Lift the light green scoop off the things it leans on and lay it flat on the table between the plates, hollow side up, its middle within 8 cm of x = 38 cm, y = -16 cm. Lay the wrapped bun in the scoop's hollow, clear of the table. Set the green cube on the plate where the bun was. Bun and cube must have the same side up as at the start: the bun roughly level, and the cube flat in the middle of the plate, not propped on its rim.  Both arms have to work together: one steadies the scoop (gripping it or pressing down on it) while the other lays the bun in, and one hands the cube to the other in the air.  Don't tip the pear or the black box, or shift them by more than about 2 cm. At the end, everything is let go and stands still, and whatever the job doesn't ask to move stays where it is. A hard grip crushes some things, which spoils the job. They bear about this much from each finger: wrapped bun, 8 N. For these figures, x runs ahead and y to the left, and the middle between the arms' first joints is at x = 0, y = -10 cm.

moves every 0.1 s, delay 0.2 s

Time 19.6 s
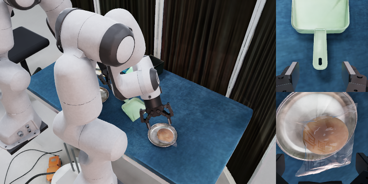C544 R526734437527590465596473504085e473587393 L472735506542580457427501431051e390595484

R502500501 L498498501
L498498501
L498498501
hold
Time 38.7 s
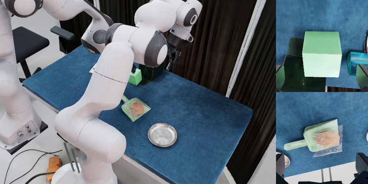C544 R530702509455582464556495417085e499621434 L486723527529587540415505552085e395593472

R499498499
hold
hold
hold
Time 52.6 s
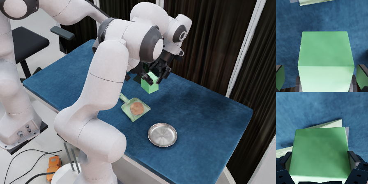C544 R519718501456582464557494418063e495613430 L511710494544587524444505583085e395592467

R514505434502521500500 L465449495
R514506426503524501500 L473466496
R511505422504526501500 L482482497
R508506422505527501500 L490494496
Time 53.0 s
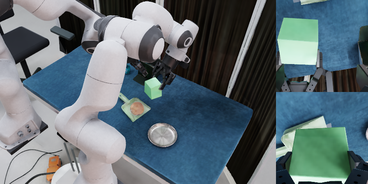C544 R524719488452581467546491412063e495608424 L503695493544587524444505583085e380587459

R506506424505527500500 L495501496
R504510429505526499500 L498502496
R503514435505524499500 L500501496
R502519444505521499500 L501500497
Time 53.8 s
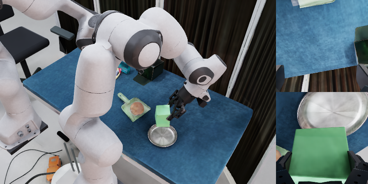C544 R533724448442581490505491401063e493596403 L499692491543587525445504583085e374586455

R498514489505506499500
R498508499505503499500
R498506503505502498500
R499505503505502498500
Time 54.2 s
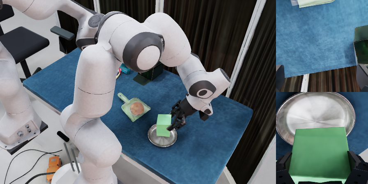C544 R534730439441581496494491401063e494595400 L499692492543587525444504583085e374586456

R499505503505502498500
R498504501504501499500
R498503499
hold
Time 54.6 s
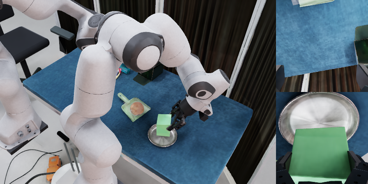C544 R534731440442581499493494400063e494595400 L499692492544586525445504583085e374586456

hold
hold
hold
hold
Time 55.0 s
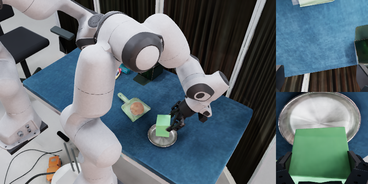C544 R534731439442582501493496400063e494595400 L499692492544586525445504583085e374586456

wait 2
R500508501
R500515500
R500521500
R500526500500499501500
R501525501
R501522501
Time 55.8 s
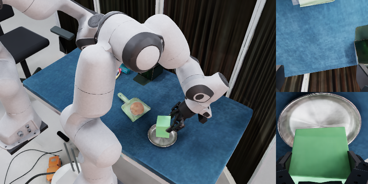C544 R534732439443582502492497400063e494595400 L499692492544586525444505583085e374586456

R502519502
R502517503
R502513504
R502510504
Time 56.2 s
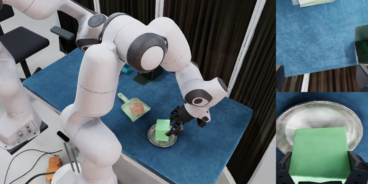C544 R533738438442582501493497400063e497597403 L499692492544586525444505583085e374586456

R503507505
R503506505
R503505504
R503503503
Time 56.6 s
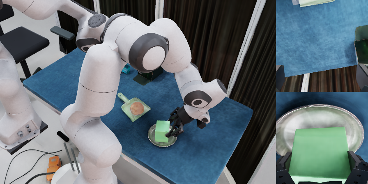C544 R533740438442582501493497400063e498598403 L499692492544586525444505583085e374586456

R503502502
R503501501
hold
hold
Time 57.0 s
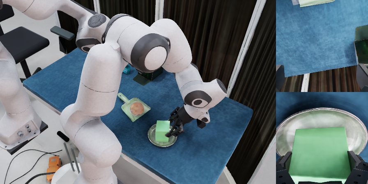C544 R534741439442582501494497400063e499599404 L499692492544586525444505583085e374586456

hold
R499499499
R499499499
R499499499
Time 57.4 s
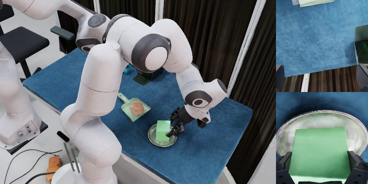C544 R534741439442582501493497400063e499599405 L499692492544586525444505583085e374586456

R499499499
R499499499
R499499499
R498499499500500500522
R498499499500500500522
R498499499500500500518
R498499499500499500510
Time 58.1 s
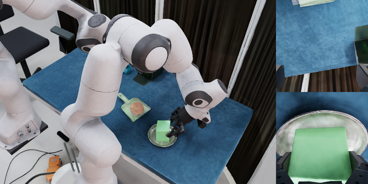C544 R534741439442582501493497400066e500599405 L499692492544586525444505583085e374586456

R498499499
R498499499
hold
hold
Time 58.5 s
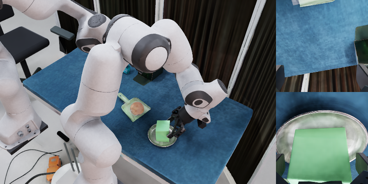C544 R534741439442581501494497400085e499599404 L499692492544586525444505583085e374586456

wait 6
R505492499
R509486499
R514480499
R518476499
R523470498
R526465498
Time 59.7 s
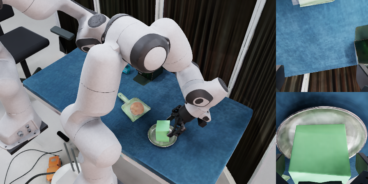C544 R535739439442581501495498400085e499598403 L499692492544586525444505583085e374586456

R526456498
R524448499497502500500
R522441499497502499500
R520436499497502499500
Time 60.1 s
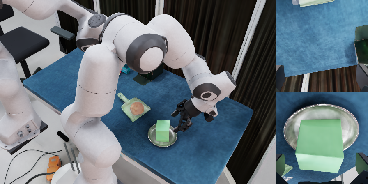C544 R540729439442581502496499400085e496596400 L499692492544586525444505583085e374586456

R517442499497502499500
R515449499497502499500
R511468498497502499500
R508484498497502500500
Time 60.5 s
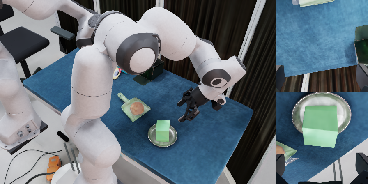C544 R545711440442581502496499400085e492593396 L499692492544586525444505583085e374586456

R506495498497502500500
R505500498497502500500
R505501498497502500500
R505501498497502500500
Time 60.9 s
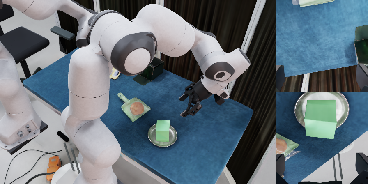C544 R546705440442582502496499400085e490592394 L499692492544586525444505583085e374586456

R505501498497502500500
R505501499
R504500501
R503500501
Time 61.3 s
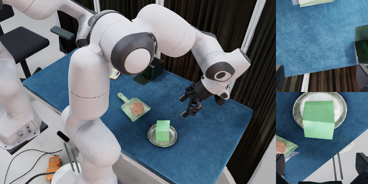C544 R546705439442582501494497400085e490592394 L499692492544586525444505583085e374586456

R502500501
hold
hold
hold
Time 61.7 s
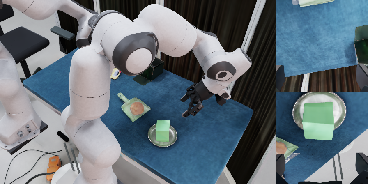C544 R547705439442582501493496400085e491592394 L499692492544586525444505583085e374586456

hold
hold
hold
hold
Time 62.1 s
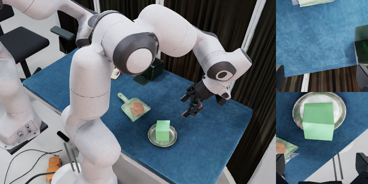C544 R547705439442582501493496400085e491592394 L499692492544586525444505583085e374586456

hold
hold
hold
hold
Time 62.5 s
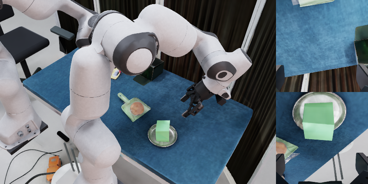C544 R547705439442582501493496400085e491592394 L499692492544586525444505583085e374586456

hold
hold
hold
hold
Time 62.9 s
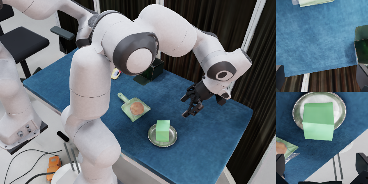C544 R547705439442582501493496400085e491592394 L499692492544586525444505583085e374586456

done
